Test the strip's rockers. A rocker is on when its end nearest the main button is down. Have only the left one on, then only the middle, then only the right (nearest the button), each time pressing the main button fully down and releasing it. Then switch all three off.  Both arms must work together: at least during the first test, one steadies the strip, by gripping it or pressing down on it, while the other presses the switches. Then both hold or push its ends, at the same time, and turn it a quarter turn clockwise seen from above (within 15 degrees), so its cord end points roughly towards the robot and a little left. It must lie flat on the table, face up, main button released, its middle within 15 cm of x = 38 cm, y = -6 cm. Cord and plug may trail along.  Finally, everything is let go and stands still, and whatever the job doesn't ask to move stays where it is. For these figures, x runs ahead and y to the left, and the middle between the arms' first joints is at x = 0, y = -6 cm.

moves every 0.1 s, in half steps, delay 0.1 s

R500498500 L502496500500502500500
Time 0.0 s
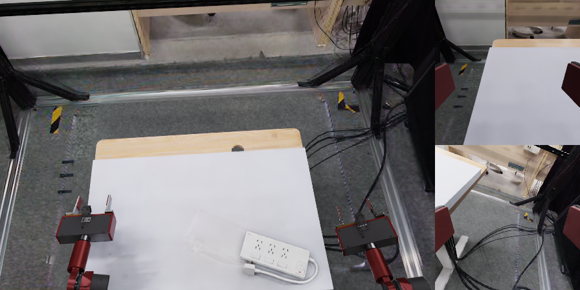C563 R606781339495535593594469517092e634763196 L395781348495536593600499505091e401776203

R506492500498498498500 L508500496496506502500
R498486496496492498500 L525496491494512506500
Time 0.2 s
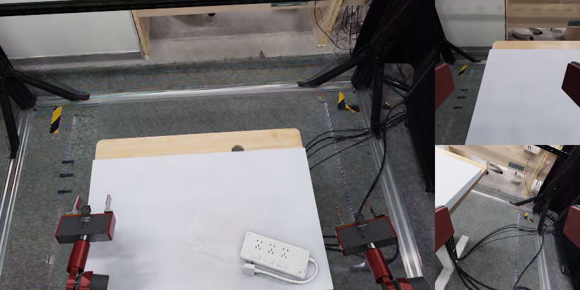C563 R606781339493537593593470519092e637763196 L396779348498536593600500502091e398776204

R492482492494490498500 L541494488494518508500
R481482483492484498500 L563494481489530511500
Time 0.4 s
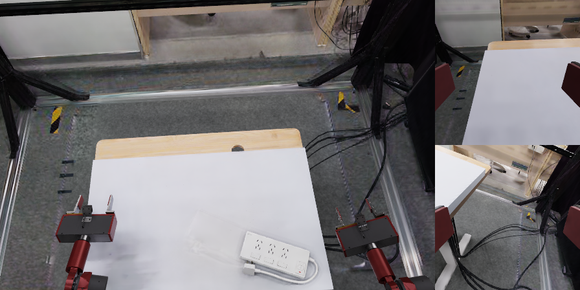C563 R605780338490539592593470522092e640762197 L399777347502537593600502497091e394776204

R471482476490478495500 L581492476487538515500
R462482470486472493500 L602494472485544517500
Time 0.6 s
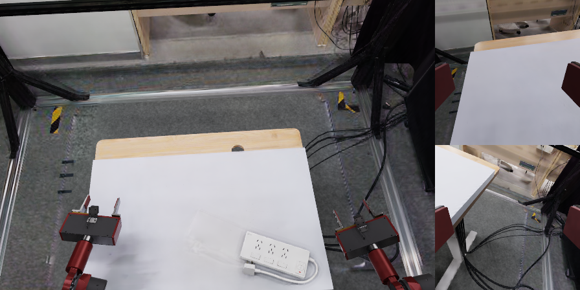C563 R601778335483542589590470531092e648759200 L408776345513541590598507483091e386775207

R454482463484470495500 L616496466483550521500
R450486461484468495500 L622496465483554523500
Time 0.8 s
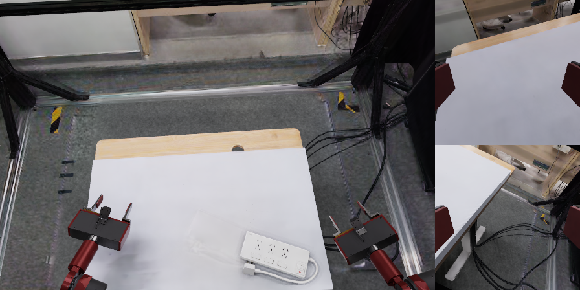C563 R593776330470549582584472547092e658755206 L425774341529550582590514459091e376774217

R446488461482466493500 L626498463483556523500
R446490461482466493500 L628500463483558523500e454484644
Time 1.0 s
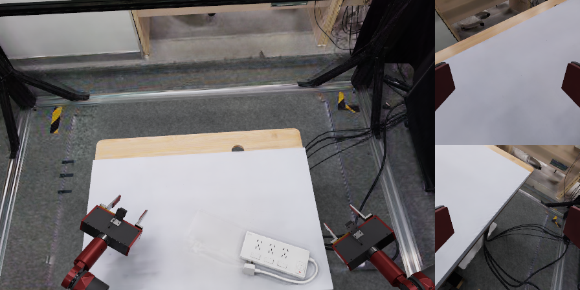C563 R588775326463554575578473557092e663753211 L435774338538556574581517445091e372773227

R446490461484466495500 L626500463483558523500e477478657
R444492461484466495500 L622502463483556523500
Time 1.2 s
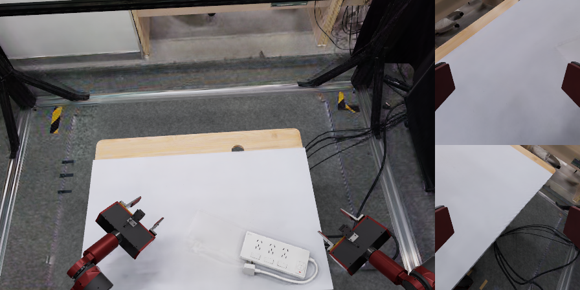C563 R580774320453561563566477571092e668753220 L453774332550565557561519423091e370771247

R444494463484466495500 L624504465483556523500
R444498465484466495500 L624504465485556523500
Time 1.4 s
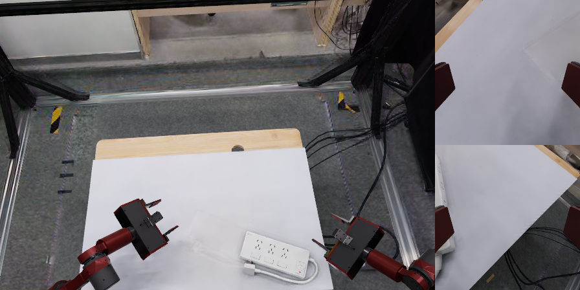C563 R575774316447565555558481579092e668753227 L464774329554571545547519413091e373768260

R442500465482466495500 L622504465485556523500e609478622
R442502467484466495500 L618510466485554523500e631482597
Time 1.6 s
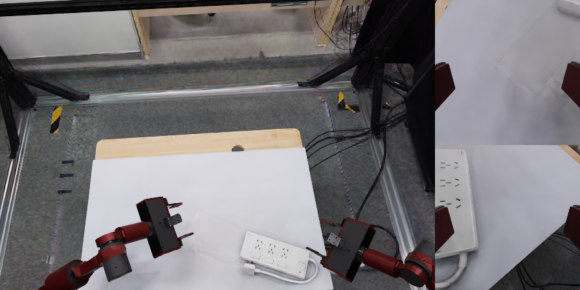C563 R568775311442569543547486587092e667756236 L477774325555578528524517405091e383766274

R446504471486468495500 L616510464485552521500
R451508475486472495500 L602512470485546519500
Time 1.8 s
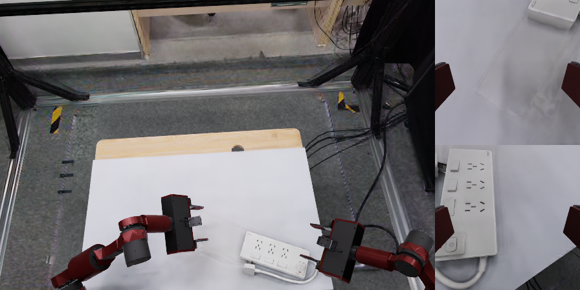C563 R562776307438572531535490593092e663759244 L490775322553584513504513401091e396762284

R457510482488476497500 L588516473487540517500e618478539
R465512488490480497500 L569520476489534513500e612492508
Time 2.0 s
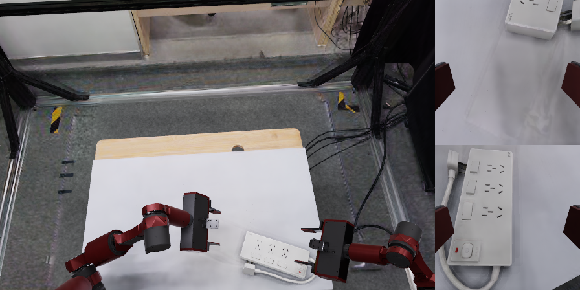C563 R556778304436575519523496597092e658762252 L503777318548588499484508402091e411759290

R472514492492484498500 L559522477489528511500
R480512499494488498500 L539526486493520512500
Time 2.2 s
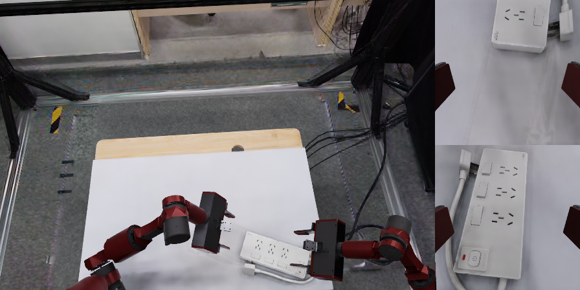C563 R553779303436576513518498598092e655763256 L508779316545589492475504403091e418757292

R488512501496492498500 L523526491496514508500e553502487
R494508504498494500500 L510520493496510506500e546512472
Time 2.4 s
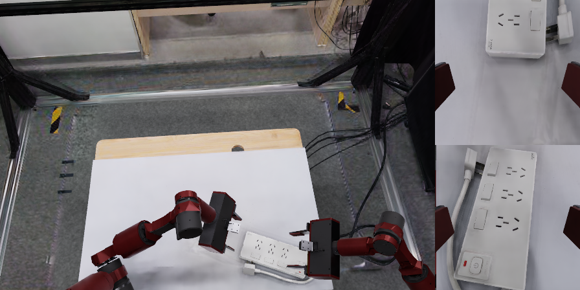C563 R552781303436576509514500599092e653764257 L511781315543590488469502405091e424757290

R500504504 L502514492496504504500
R502500504 L498510496
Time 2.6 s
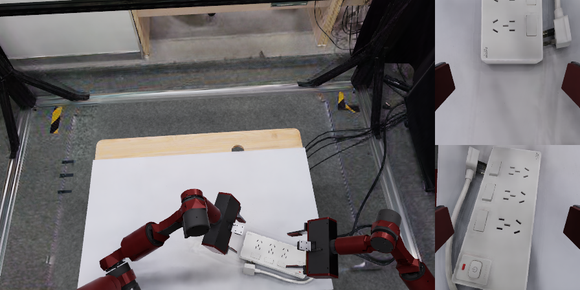C563 R551781303436576509513500599092e653764258 L512781315542590487468502405091e425757289

R502498504 L494510498e506504492
R504498504 L494508496e504506492
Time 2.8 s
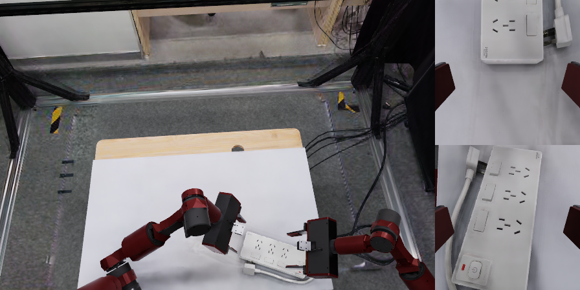C563 R551781303436576508513500599092e653764258 L512782315542590487468501405091e426758289

R504498504 L494508496
R504500504 L494508498
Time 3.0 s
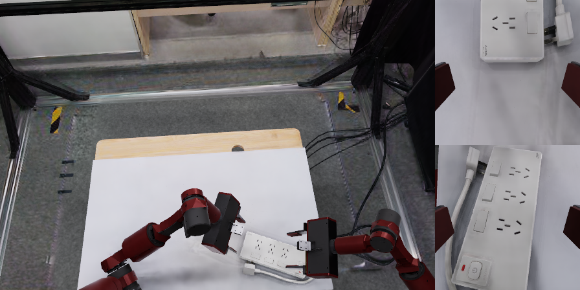C563 R551781303436576508513500599092e653764258 L512782315542590487468501405091e426758288

L494508498
L496504498
hold
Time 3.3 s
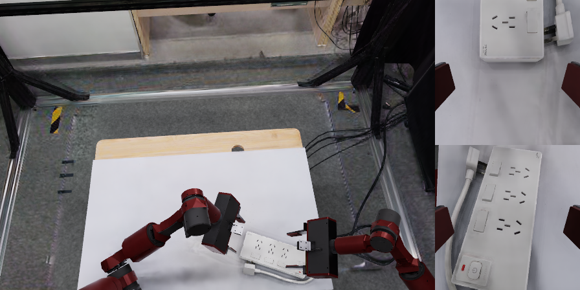C563 R551781303436576508513500599092e653764258 L512782315542590487468501405091e426758288

hold
hold
R498500498500500500493 L502508498
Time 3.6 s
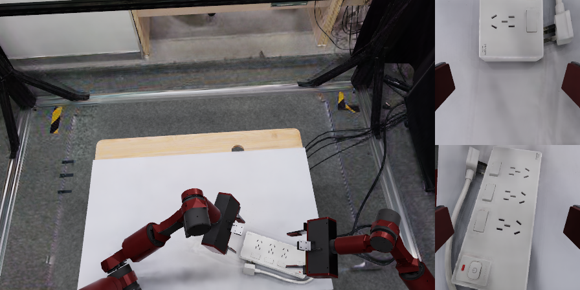C563 R551781303436576508513500599092e653764258 L511782315541590487468501405091e426758288

R496500496500500500493 L504514496
R490502491500500500487 L504526494
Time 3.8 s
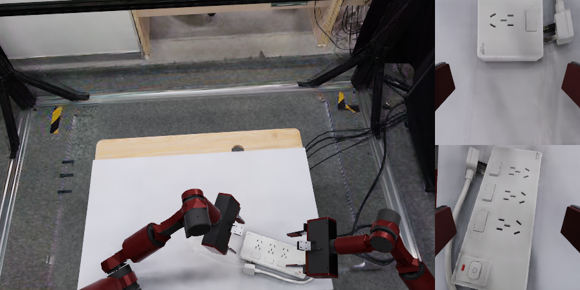C563 R551781303436576509513500599082e653764258 L512784314541590487468500405091e426759287

R485504487500502500487 L506536492e522524459
R479506483500502500487 L506536492e529526454
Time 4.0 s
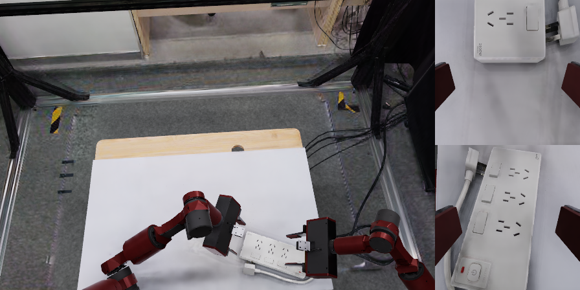C563 R550781302436576509514500599075e652765257 L512788314541590487468501405091e427760284

R477508481500500500487 L508530492
R477510483500502500487 L506530494
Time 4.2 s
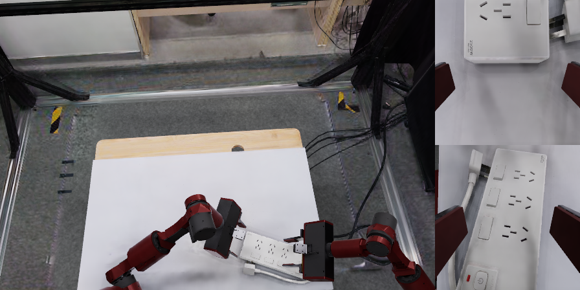C563 R547782300436576509514499599065e650766257 L513791313541590487468500405091e429762281

R479512483500502500487 L508528496e516514471
R483516485500500500487 L514520495e530510470
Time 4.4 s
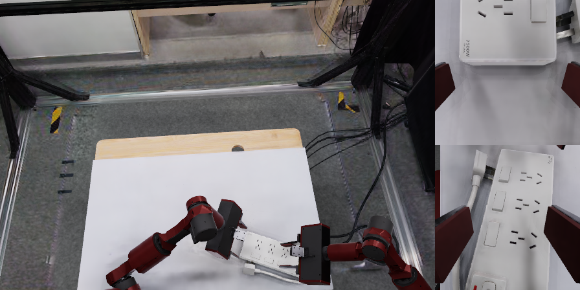C563 R545784298436576510515499599052e648767255 L514795313541590487468501405091e431764278

R487518489500502500487 L523512491
R492514494500502500487 L522506493
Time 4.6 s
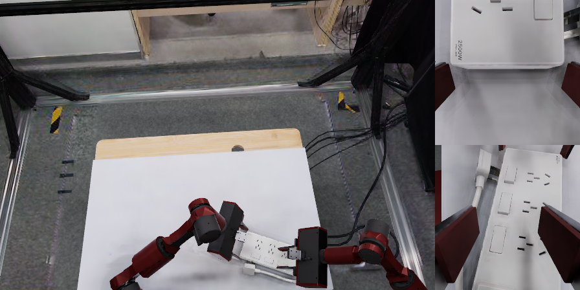C563 R544785297436576511515499599044e648768254 L516796312541590487469500405091e433764276

R496512496500500500487 L520502493
R498508498500500500487 L516500495e531502478
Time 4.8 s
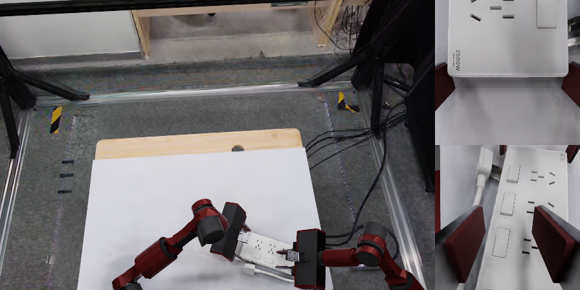C563 R543786297436576511516499599034e647768253 L518796312541590487468500405091e435764275

R500504498500500500487 L510500497e533504474
R500502500500500500487 L506500496
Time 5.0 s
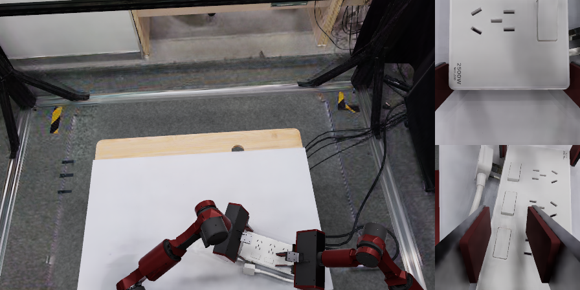C563 R543787297436576511516499599021e648768252 L520796311541590487468501405091e438764273

R500500500500500500487
R500500500500500500489
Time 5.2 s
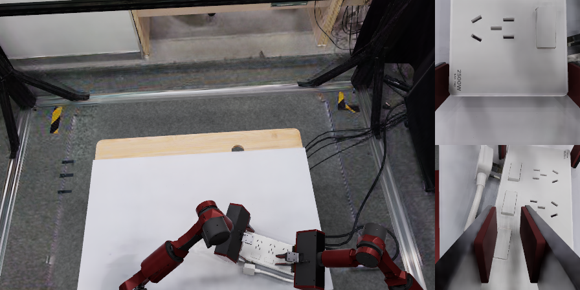C563 R543787297436576511516500599010e648768252 L520796311541590487468501405091e439764273

R498500500500500500492
R498500500500500500495
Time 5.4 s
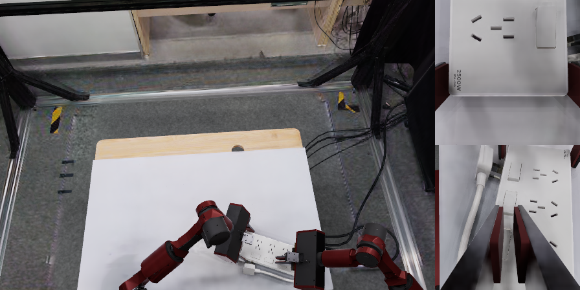C563 R543787297436576511516499599001e647768252 L520796311541590487468501405091e439764273

hold
hold
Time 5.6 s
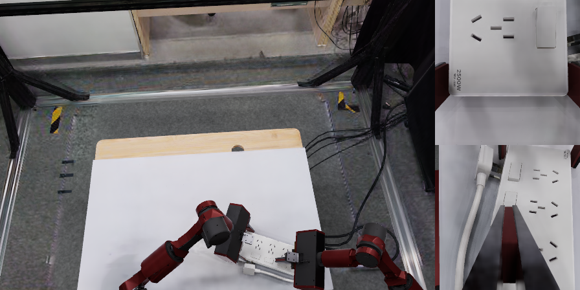C563 R543787297436576511516499599000e647768252 L520796311541590487468501405091e439764273

hold
R498506498 L500500500500498500493
R498512496 L500498500500498500493
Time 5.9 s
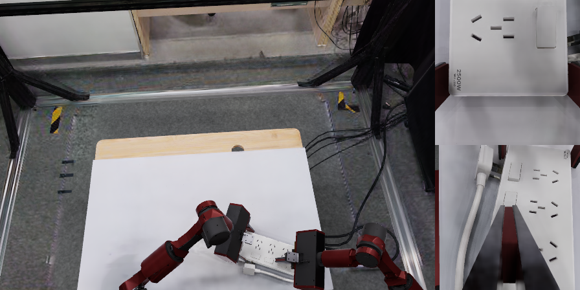C563 R543788296436576511516499599000e647768252 L520796311541590487469501405086e439764272

R498514496 L500500500500500500487
R500514498 L500500500500500500487e517502485
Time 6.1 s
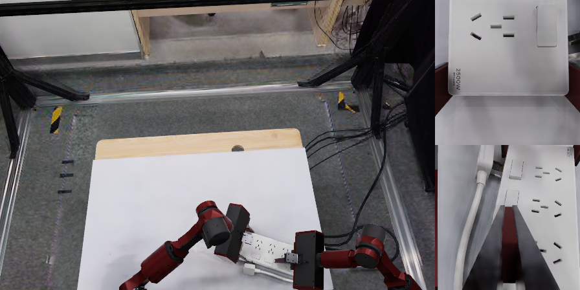C563 R542789296436576511516499599000e648769251 L520796311541590487469501405085e440764271

R500512500 L500500500500500500487e519502481
R500508500 L502502498500500500493
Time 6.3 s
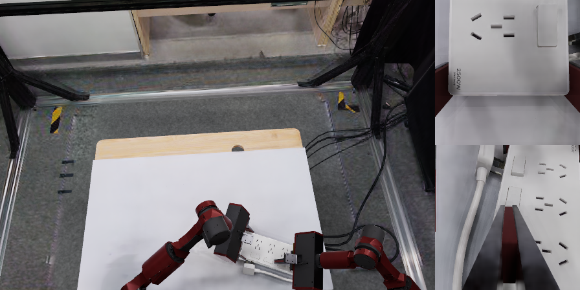C563 R542790296436576511516499599000e648769250 L520796311541590487469501405085e440764271

R500508500 L500502500500500500493
R500508500 L500502500500500500493
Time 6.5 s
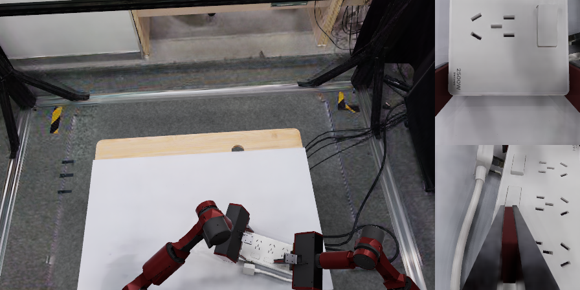C563 R542790296436576511516499599000e648769249 L520796311541590487469501405085e441764271

R498494502 L500502500
R494480504 L500502502e519502481
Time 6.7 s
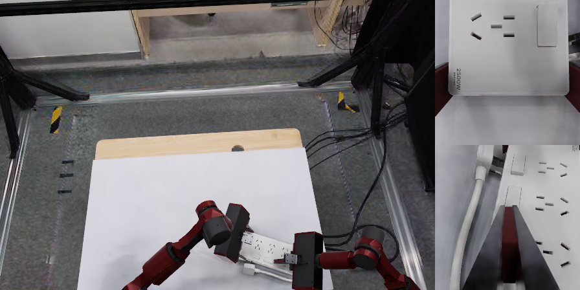C563 R542790296436576510516500599000e647769250 L520796311541590487469501405085e441764270

R467480512500504500500 Le521500479
R439484521500506500500
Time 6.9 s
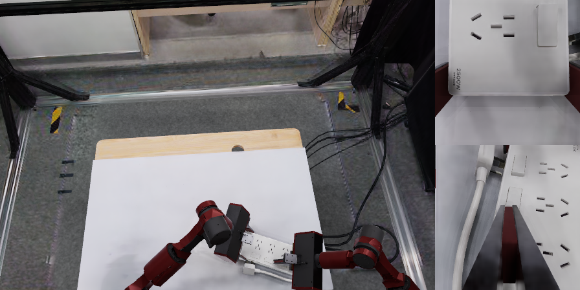C563 R540789297437576511517500599000e643770253 L520796311541590487469501405085e442764269

R431494522500506500500
R431504524500506502500
